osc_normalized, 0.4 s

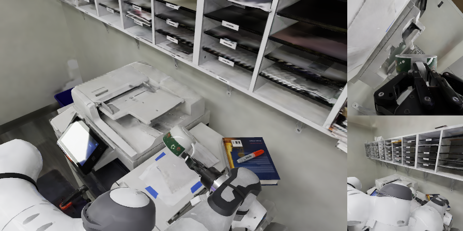R 544 -124 120, 18 98 -7, -63 17 76, 17. Camera 46 -489 864, 57 49 -65, 65 -76 0

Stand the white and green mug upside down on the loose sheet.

[-0.002, -0.001, -0.202, -0.213, -0.581, 0.055, 0.99]
